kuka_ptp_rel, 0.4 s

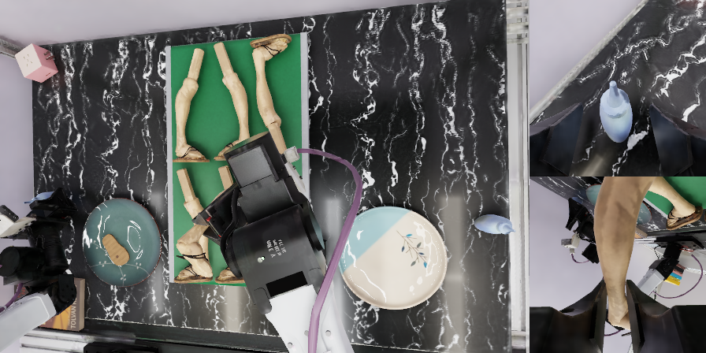R joints 22 126 126 -75 -39 80, 377 -6 230, -4 67 -74, -80 -46 -38, 20. L joints 18 111 30 65 -17 -5, 392 487 39, 78 56 -27, 58 -81 -1, 71. Camera 453 -198 705, -1 20 -98, -1 -98 -20

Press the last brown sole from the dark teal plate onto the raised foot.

R: GRIP(0.0)
L: PTP_REL {A1 0.15, A2 -0.12, A3 0.04, A4 -0.22, A5 -0.01, A6 0.08}
L: GRIP(76.1)
